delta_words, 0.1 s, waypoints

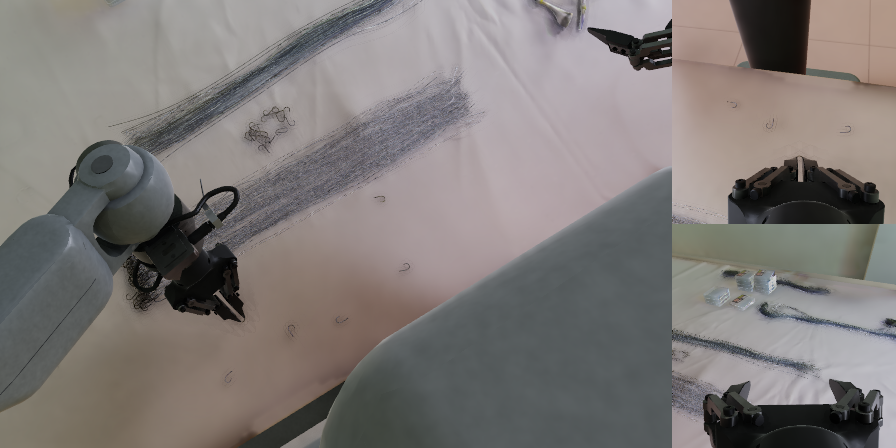R 307 865 401, -65 58 50, 60 -1 80, 89. L -123 1062 69, 34 86 -38, -76 1 -65, 7. Camera 1091, 0 98 17, 100 0 0

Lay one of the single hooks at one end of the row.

L right 2 down 12 away 2 cw 14 tipleft 1 close 2
